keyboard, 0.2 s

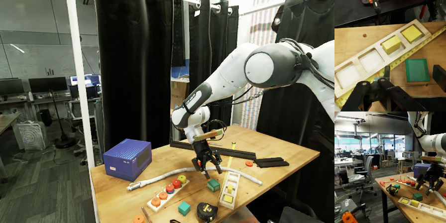R 187 473 624, 33 72 -61, -89 2 -46, 62. Camera 527, -1 27 96, 100 5 0

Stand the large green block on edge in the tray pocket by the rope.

> s1
